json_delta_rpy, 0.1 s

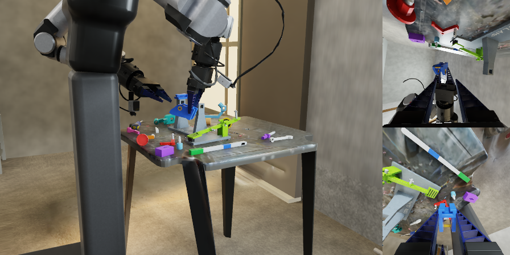R 239 -134 128, -15 7 -99, -69 -72 5, 36. L 183 -21 149, 44 -78 -44, 84 54 -12, 48. Camera -218 -1180 325, 39 90 -22, 92 -40 0

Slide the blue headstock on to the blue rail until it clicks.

{"right": {"position": {"x": -0.4, "y": 2.3, "z": 0.8}, "rotation": {"roll": -0.3, "pitch": 0.5, "yaw": -1.5}, "grip": 0.00}, "left": {"grip": 0.45}}
